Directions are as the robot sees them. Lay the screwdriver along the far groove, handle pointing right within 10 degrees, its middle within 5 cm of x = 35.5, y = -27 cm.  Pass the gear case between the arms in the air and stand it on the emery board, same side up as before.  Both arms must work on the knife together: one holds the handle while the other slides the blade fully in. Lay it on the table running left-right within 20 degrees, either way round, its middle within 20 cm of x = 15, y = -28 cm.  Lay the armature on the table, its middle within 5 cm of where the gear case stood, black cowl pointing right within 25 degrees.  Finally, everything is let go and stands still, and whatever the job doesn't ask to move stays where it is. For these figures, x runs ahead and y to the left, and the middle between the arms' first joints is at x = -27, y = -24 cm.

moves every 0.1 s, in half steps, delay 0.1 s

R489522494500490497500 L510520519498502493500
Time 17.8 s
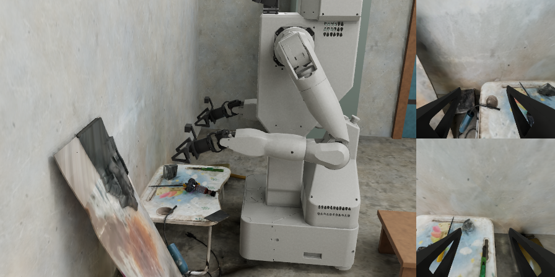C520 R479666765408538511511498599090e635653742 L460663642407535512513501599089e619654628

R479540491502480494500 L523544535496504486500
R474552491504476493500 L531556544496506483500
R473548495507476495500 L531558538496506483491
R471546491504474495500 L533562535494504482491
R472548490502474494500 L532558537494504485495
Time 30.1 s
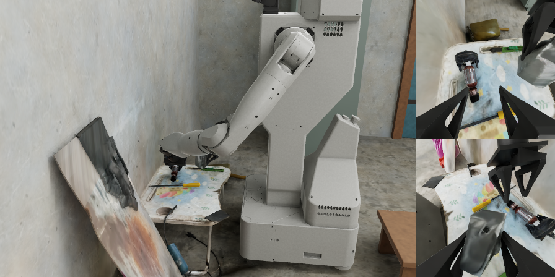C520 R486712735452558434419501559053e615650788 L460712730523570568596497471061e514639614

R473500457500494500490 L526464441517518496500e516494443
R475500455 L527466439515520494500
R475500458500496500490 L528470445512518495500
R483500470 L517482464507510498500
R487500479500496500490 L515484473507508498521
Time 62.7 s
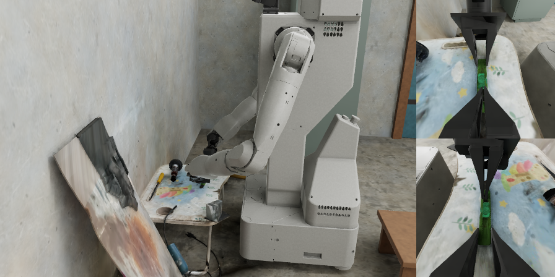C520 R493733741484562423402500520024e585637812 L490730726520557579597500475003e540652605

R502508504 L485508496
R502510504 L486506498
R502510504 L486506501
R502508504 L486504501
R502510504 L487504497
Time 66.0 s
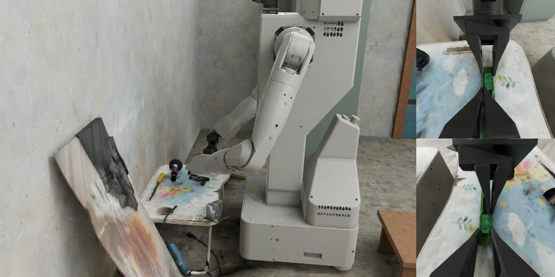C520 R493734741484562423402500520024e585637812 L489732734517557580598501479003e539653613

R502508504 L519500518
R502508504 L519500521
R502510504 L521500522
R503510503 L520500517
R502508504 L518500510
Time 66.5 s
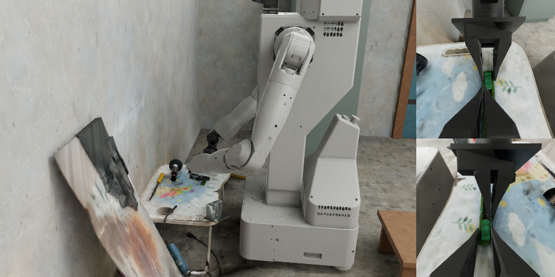C520 R493734741484562423402500520024e585637812 L489732737517557580598501478003e539654614

R502510504 L518500510
R502510504 L518500510
R503510503 L518500510
R502508504 L518500510
R502508504 L518500510
R502510504 L518500510
R502510504 L518500510
R502508504 L518500510
R502508504 L518500510
R502510504 L518498510
R502510504 L518500510
R502508504 L518500510
R502508504 L515488497
R502510504 L513476485
R502510504503500500519 L511458478501504498505
R502508504503500500519 L504446470503504497505
R502508504503500500517 L497434466504502498540
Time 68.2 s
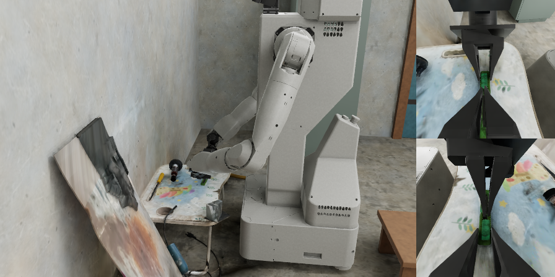C520 R491733741482563424402498521039e585637812 L491727734519558579597500477006e539652609

R512510502 L493424468503502500538
R512508502 L497430472503502500525
R514468514503498497508 L498416467504504498540
R517430527503498497508 L496398461504504498540
R516414540500498500525 L497426472503502500534
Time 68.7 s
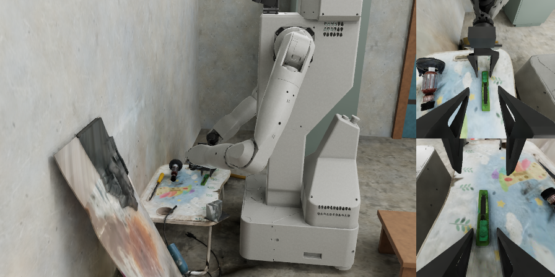C520 R496730739487564424402502519048e586634815 L489709726519558579597500477074e539649598

R494418563499504504521 L499470486503502500515e508496484
R484430562502504504512 L508496499501504498506e509504502
R489452538 L518494510504504498500
R494458523497500503522 L516492508504504498500
R496460520497502503522 L511490506
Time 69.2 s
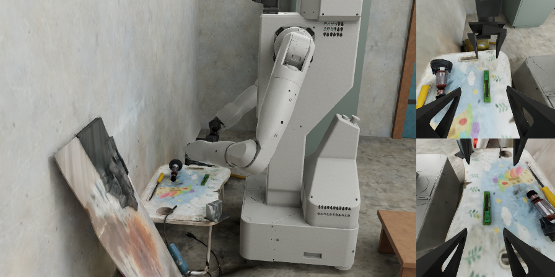C520 R497718751485565426402501520078e591625824 L488706723518558579598500478088e539647594

R493456520497502503512 L505490504
R490460525 L503494503
R485466527
R486470523
R489472517
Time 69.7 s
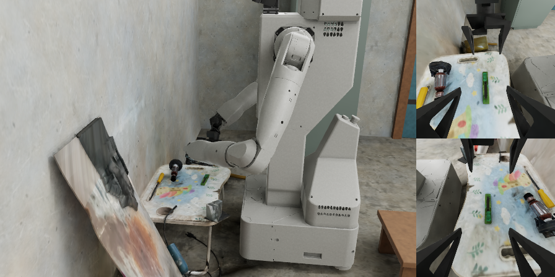C520 R498713753485564425402501520089e593621827 L488706723519558580597500477088e540647594

R488470514
R488470514
R487472515
R487478513
R487482510
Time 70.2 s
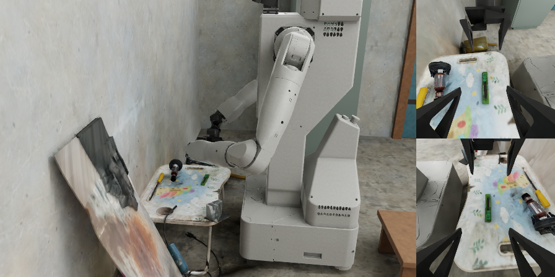C520 R498710755485564425402501520089e593619829 L489706723519557580597500476088e540647594

R486484507
R486484507
R489488507
R495492503
R497496500
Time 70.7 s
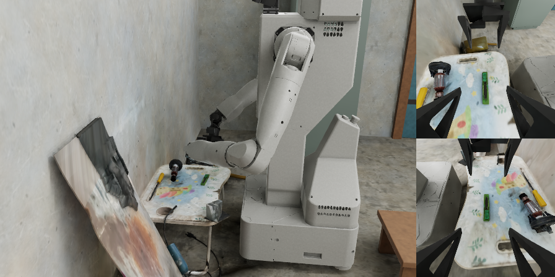C520 R497709756484564425402500521089e593618829 L489706723519557580597500476088e540647594

R497496500
hold
hold
hold
hold
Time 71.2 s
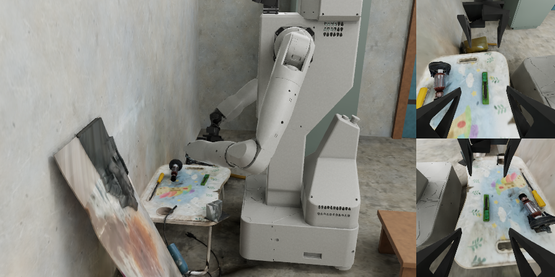C520 R497709756484564425402500521089e593618829 L489706723519557580597500476088e540647594

hold
hold
hold
hold
hold
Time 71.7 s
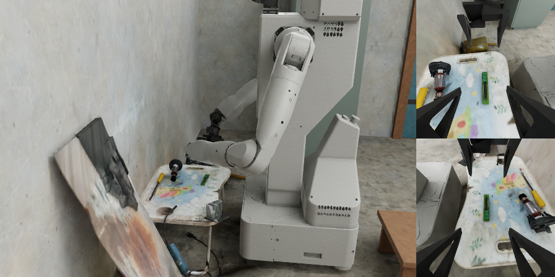C520 R497709756484564425402500521089e593618829 L489706723519557580597500476088e540647594

hold
hold
hold
hold
hold
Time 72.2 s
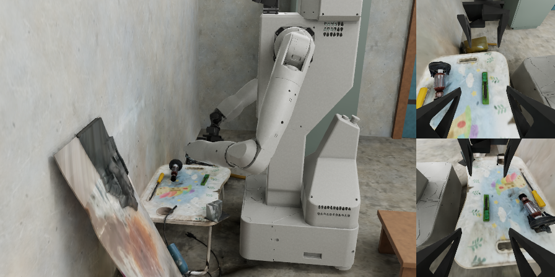C520 R497709756484564425402500521089e593618829 L489706723519557580597500476088e540647594

done
